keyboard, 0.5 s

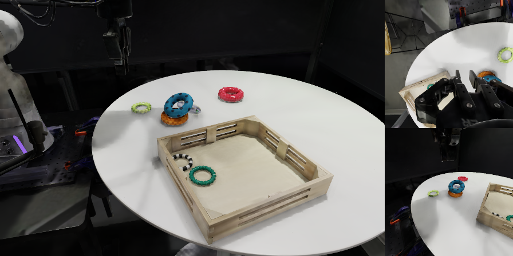R -167 223 607, 1 99 -12, 2 12 99, 26. Camera 434, 1 54 84, 100 -1 0

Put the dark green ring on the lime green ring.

> d53 f28 s45 i2 q1
